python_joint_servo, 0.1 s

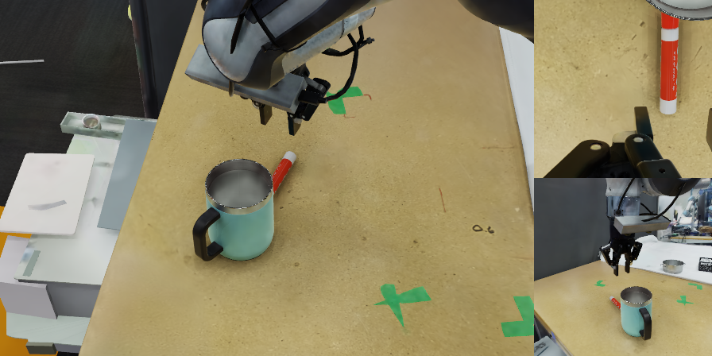R joints 5 29 24 -112 -27 141 66, 571 283 149, 12 -5 -99, 35 94 -1, 38. Camera -189 199 860, 67 9 -73, 13 -99 0
arm.servo_j([0.082, 0.512, 0.422, -1.946, -0.479, 2.461, 1.145])
arm.gripper.move(0.038)

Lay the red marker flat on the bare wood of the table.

arm.servo_j([0.052, 0.651, 0.452, -1.814, -0.427, 2.406, 1.030])
